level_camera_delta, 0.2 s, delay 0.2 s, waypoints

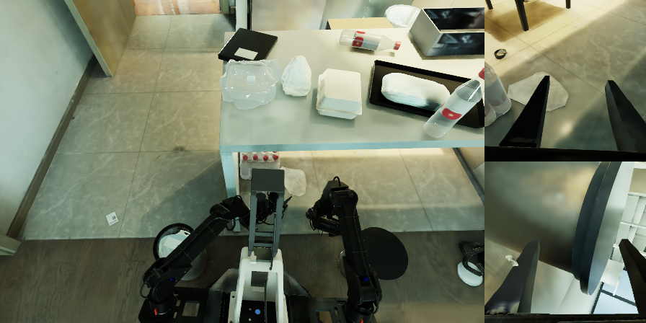R 482 1182 356, 87 46 -16, 45 -89 -10, 60. L 202 1123 536, 75 16 65, 66 1 -76, 40. Camera 1477, -1 84 54, 100 1 0

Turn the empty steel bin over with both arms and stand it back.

R493427509509498531501 L500500500500500501501
